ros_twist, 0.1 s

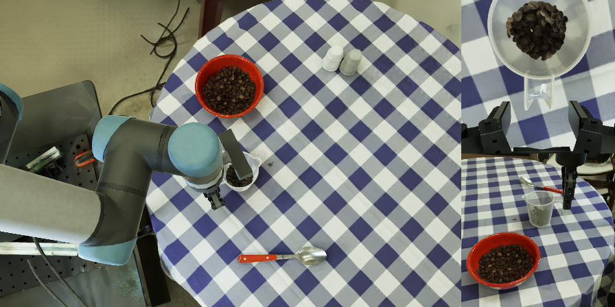R 416 -142 87, 0 0 -100, 0 -100 0, 55. Camera 400 -304 935, 10 23 -97, 91 -42 0

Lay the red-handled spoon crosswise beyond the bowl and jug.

twist: {linear: {x: 0.081, y: -0.222, z: 0.059}, angular: {x: 0.02, y: -0.01, z: -0.43}}
gripper: {position: 0.045}
